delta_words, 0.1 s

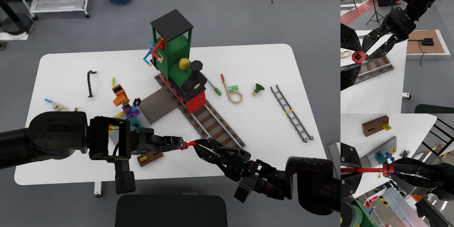R 77 698 188, -82 24 52, 24 -68 69, 8. L 21 656 170, 77 63 9, -63 77 -4, 23. Camera 856, -1 92 39, 100 1 0

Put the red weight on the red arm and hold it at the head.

R tipaway 0 close 8 L tipaway 0 close 23
